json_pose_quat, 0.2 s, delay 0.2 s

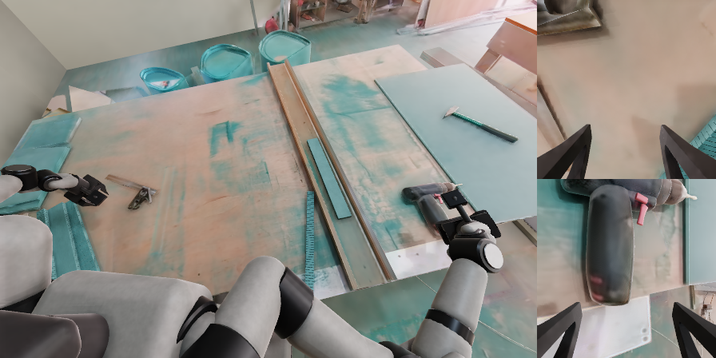R 297 -718 94, 51 -32 -80, 19 -86 46, 72. L 344 544 68, 2 5 -100, -92 39 0, 53. Camera 41 -221 733, 53 12 -84, 8 -99 -9
{"right": {"position": [0.297, -0.718, 0.094], "rotation": [0.208, 0.936, 0.156, 0.236], "gripper": 0.072}, "left": {"position": [0.344, 0.544, 0.068], "rotation": [0.024, -0.551, 0.834, 0.017], "gripper": 0.053}}

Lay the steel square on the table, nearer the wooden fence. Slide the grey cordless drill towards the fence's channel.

{"right": {"position": [0.291, -0.720, 0.086], "rotation": [0.202, 0.938, 0.159, 0.232], "gripper": 0.074}, "left": {"position": [0.370, 0.529, 0.070], "rotation": [0.019, -0.570, 0.821, 0.010], "gripper": 0.055}}
